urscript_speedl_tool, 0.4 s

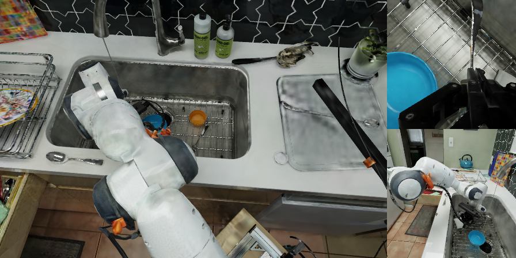R -244 915 451, 28 90 -32, -76 0 -65, 5. Camera 1012, 0 88 48, 100 0 0

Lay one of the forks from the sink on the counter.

speedl(in_tool([0.179, -0.016, -0.215, 0.27, -0.01, -0.58]), a=5)
rq_move(254)
